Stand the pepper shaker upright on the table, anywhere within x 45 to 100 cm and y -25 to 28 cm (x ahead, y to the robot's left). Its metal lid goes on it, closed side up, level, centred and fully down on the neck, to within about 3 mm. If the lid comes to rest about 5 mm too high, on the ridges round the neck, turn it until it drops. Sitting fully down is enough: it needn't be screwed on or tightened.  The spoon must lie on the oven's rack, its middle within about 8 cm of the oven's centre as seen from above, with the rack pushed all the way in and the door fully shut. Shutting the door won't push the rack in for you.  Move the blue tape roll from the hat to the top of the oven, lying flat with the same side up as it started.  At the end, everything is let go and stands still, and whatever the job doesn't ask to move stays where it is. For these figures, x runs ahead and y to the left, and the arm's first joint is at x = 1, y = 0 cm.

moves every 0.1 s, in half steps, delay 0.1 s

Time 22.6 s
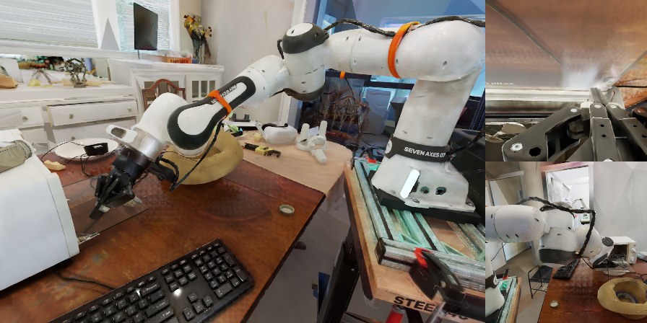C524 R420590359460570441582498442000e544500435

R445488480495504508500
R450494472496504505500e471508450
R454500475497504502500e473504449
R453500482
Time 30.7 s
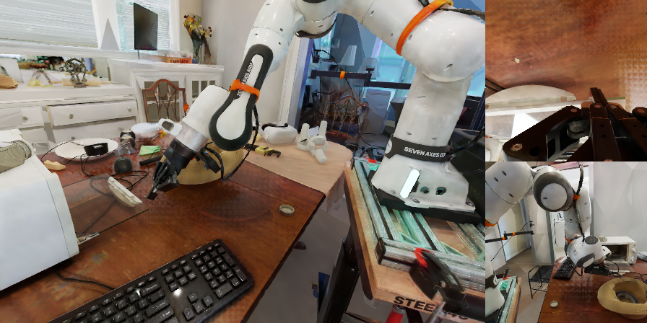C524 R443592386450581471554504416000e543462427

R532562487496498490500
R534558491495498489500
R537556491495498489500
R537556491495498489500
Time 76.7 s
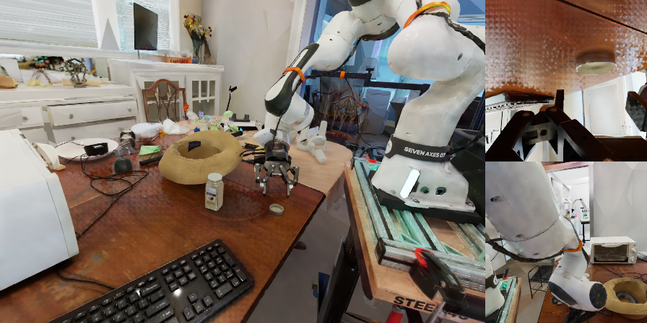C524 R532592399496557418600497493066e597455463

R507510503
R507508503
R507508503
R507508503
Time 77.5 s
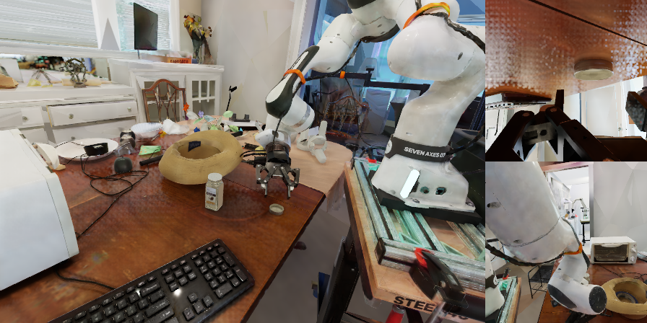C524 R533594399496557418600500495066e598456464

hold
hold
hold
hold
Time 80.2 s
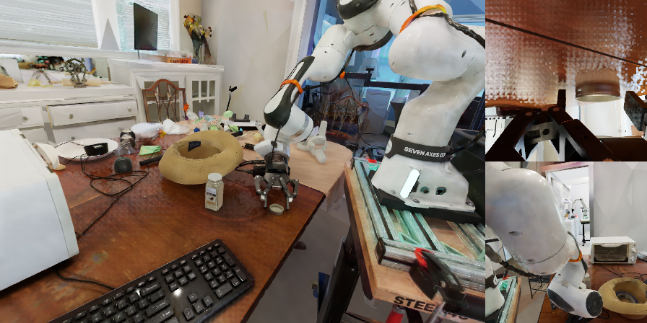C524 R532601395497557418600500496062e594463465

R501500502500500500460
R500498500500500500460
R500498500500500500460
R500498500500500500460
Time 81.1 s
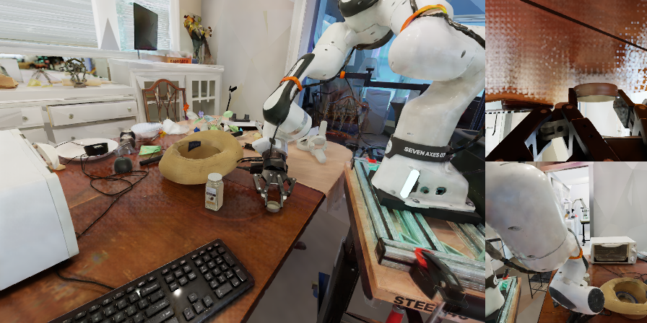C524 R529597395496557418600502496043e594461465

R510438501496526455490
R517460497497550422490
R515472493495566397490
R516478492495576381490
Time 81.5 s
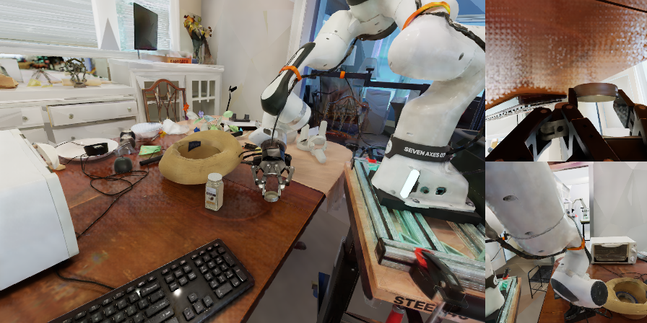C524 R528591397495556418598487484043e595455463

R516482495495578374490
R513482499495580371490
R510480501495582371490
R507478503495584371490
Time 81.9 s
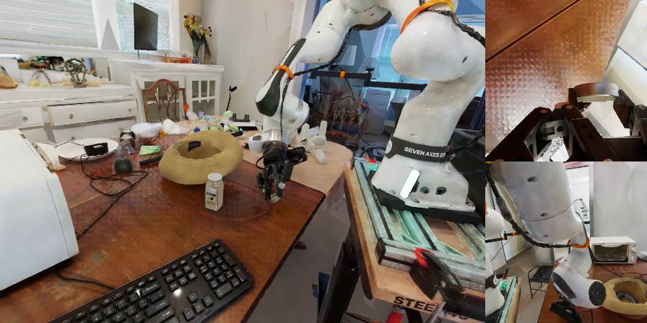C524 R529591395495556417553431450043e586449457

R503478505494586369490
R503476505494588369490
R500476504494588369490
R498476501494588372490
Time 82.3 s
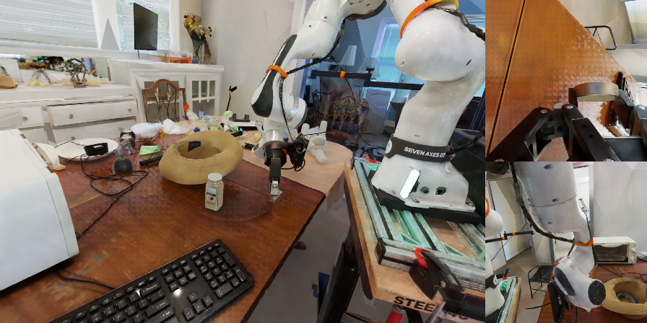C524 R530591396497557418477420445043e578444450

R496476500494590372490
R496476500494590372490
R494476499494590372490
R494476499494578391490
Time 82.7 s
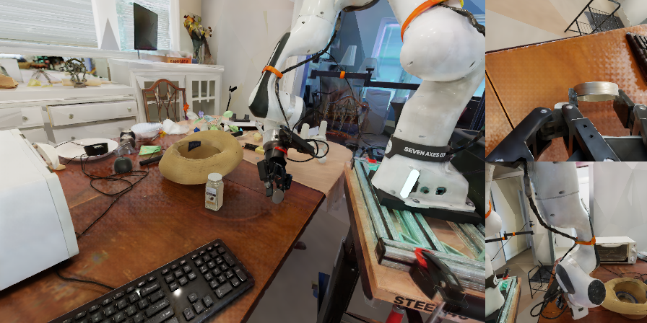C524 R531592396497558418416455471043e572442444

R492476498495566409490
R487486498486544440490
R481500500480526463490
R479514501477516481490
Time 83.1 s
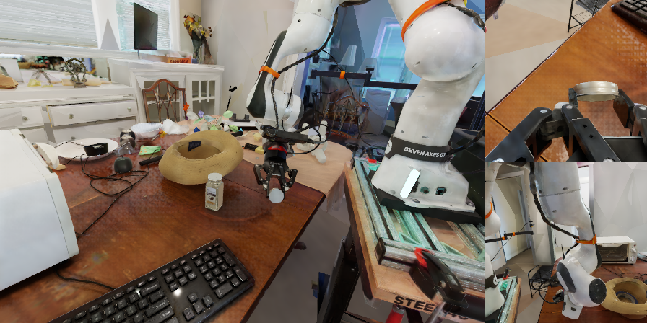C524 R531591396498557418400493497043e568441441

R479526501477512489490
R482532497478508490490
R485530495479506492490
R487520494483506492490
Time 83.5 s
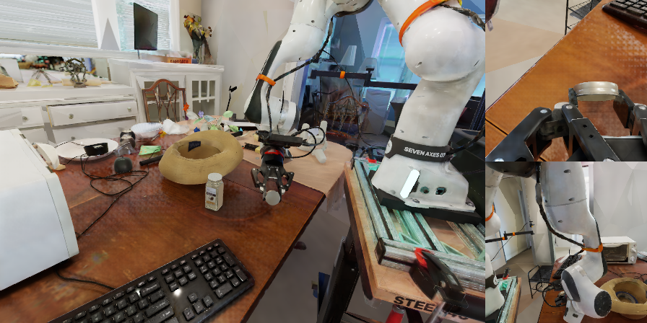C524 R529595397497551414400497502043e566447444

R488512496487504494490
R491508496490504495490
R492506498491504494490
R494506499491504494490
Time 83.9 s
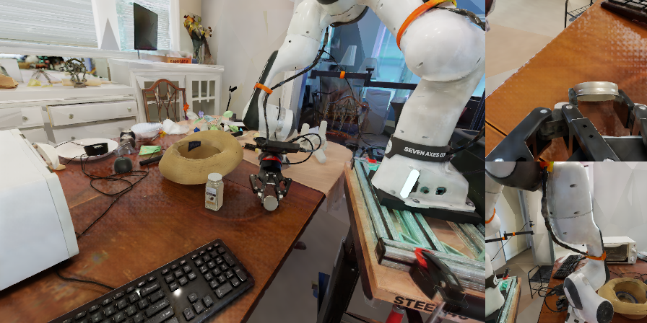C524 R528599397497548412400498503043e564453447

R496502498492502495490
R496498498492502495490
R496498498494502494490
R496498498494504494490
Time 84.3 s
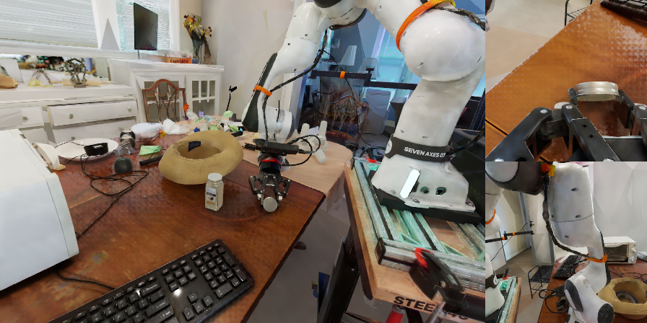C524 R528600397497547412400498503043e564455447

R496498498494504494490
R496498498494504494490
R496498498494504494490
R496498498495502496490
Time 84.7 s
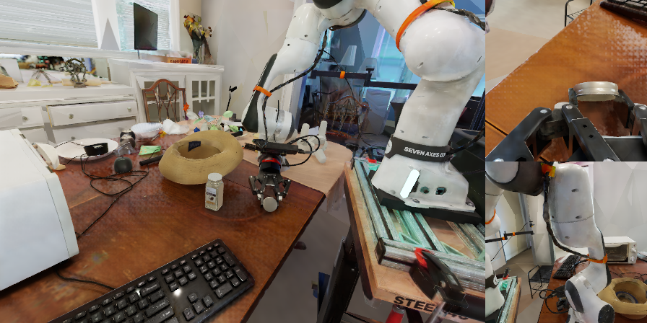C524 R528600397497546411400499503043e564455448

R496498498
R496498498
R496498498
R498498497
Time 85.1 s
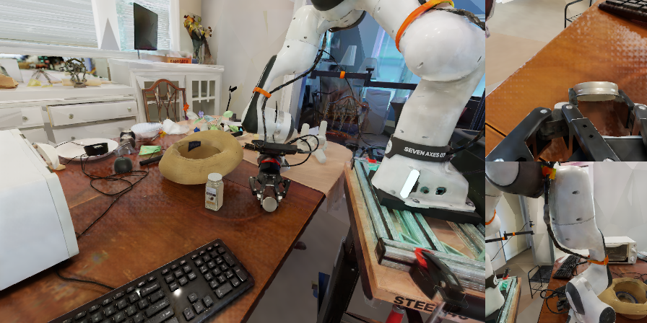C524 R527600397497544411400501504043e564456448

hold
hold
R499498498501500502525
R497498499501500502525
R497498499501500502525
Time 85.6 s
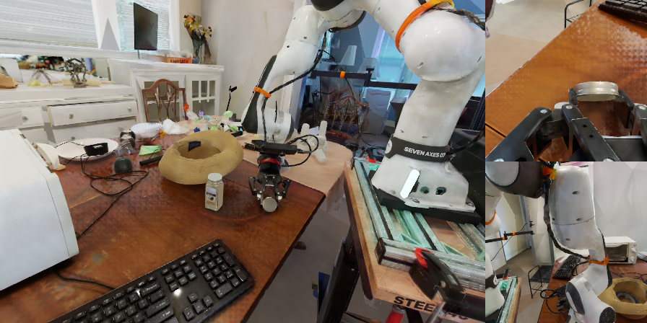C524 R527600397497544410400501504046e564456448

R498498501503500501519
R501500502503500501510
hold
hold
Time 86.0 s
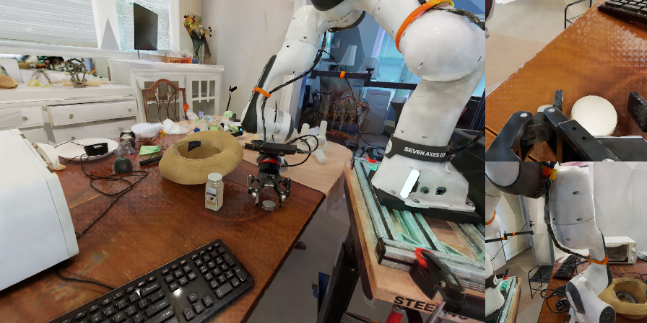C524 R527600397497544410400500504068e564456448

hold
hold
R503496501
R503496501
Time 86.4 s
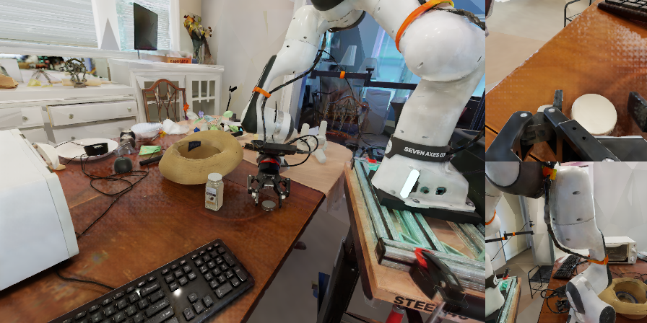C524 R527600397497545411400500504068e564456448

R503496501
R503496501
R502496499
R502496499
R503466501503498501500
R503434501506496501500
R502432503518488506500
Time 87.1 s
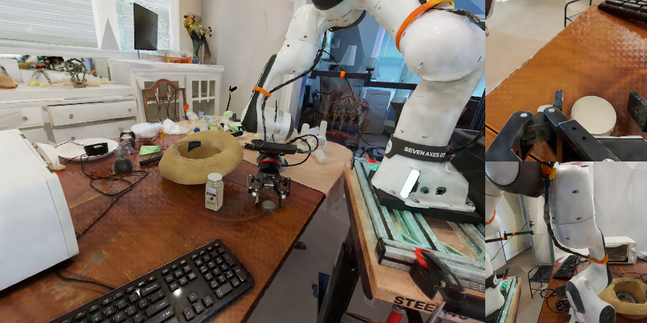C524 R527599397497545411400500503068e564454447

R502440503528482511500
R507458503538476512500
R512474500541472512500
R515484498542468514500
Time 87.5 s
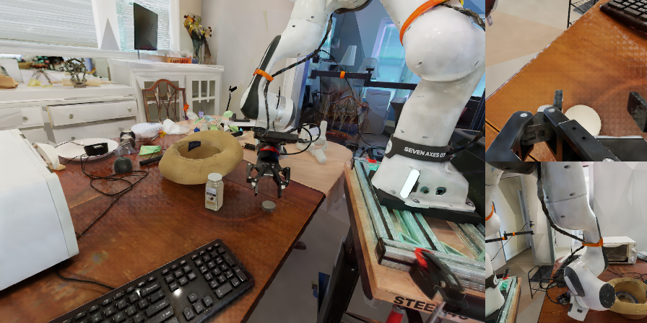C524 R526592398500556417400495497068e566443441

R514490500543468516500
R514492503543468516500
R512490504543468516500
R510490505540468515500
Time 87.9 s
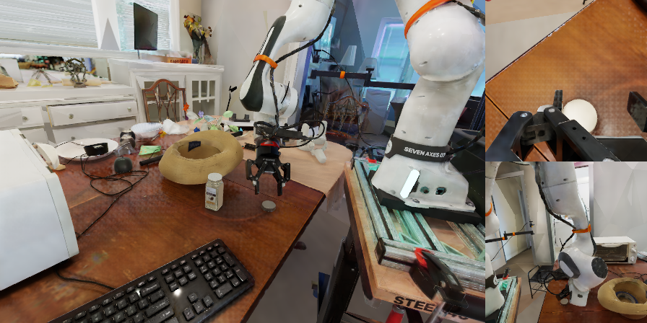C524 R526591398506573432402490481068e566434431

R510488505540468515500
R509488506540468515500
R509490506540468515500
R508490505540468515500
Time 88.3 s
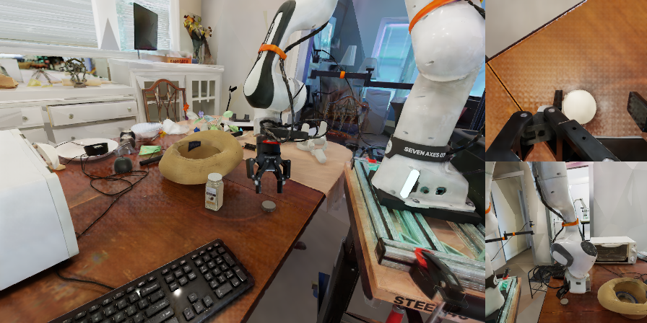C524 R527591399508586450407489465068e566428421

R506488506542468514500
R505488504542470514500
R503488505542472514500
R504488507542472514500
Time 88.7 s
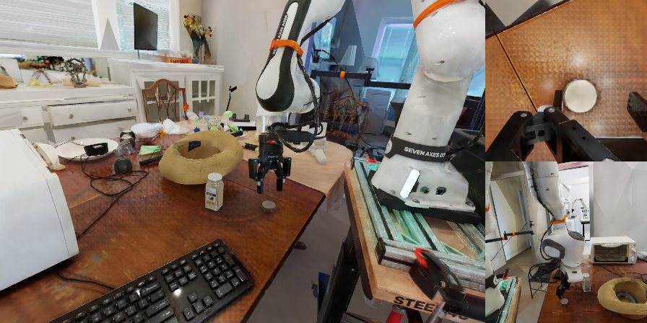C524 R527590400507596471415491448068e566424412

R504490507541474512500
R504490507538476512500
R500492504532478511500
R499492503521486508500
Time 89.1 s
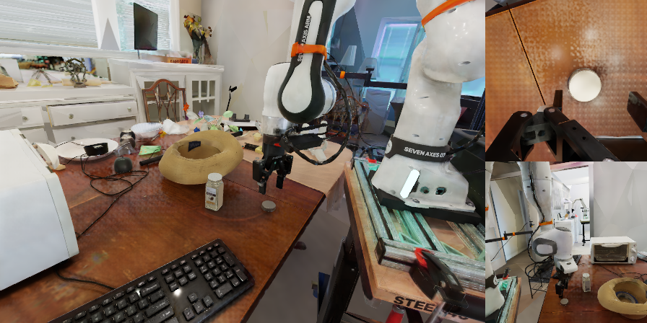C524 R528589401502600492423497436068e565422401

R499496503511494503500
R498498508
R497498511
R496500509
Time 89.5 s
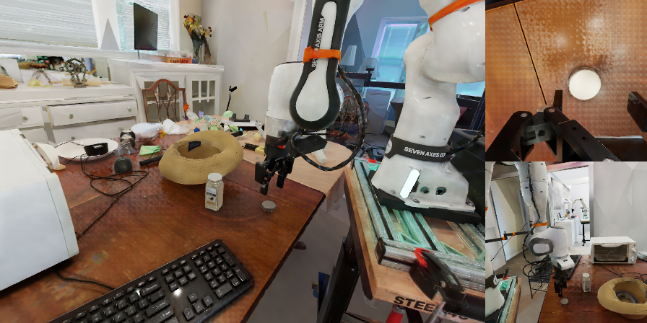C524 R528588400500600499426499432068e565421394

R496500505
hold
hold
R498500497
